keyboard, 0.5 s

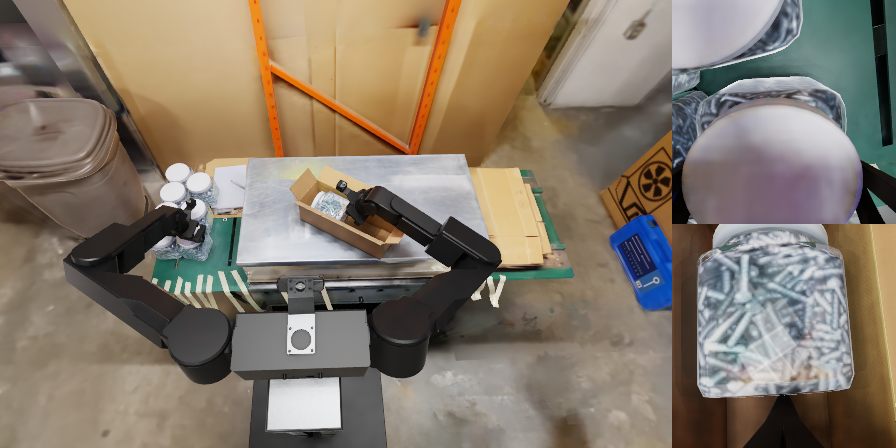R 58 1001 648, -43 85 29, 54 -1 84, 0. L -503 1155 640, 2 99 11, 97 0 -23, 91. Camera 1254, 1 86 52, 100 -2 0

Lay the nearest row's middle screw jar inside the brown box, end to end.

L> a1 r69 w2 k1 e2 j1 x16
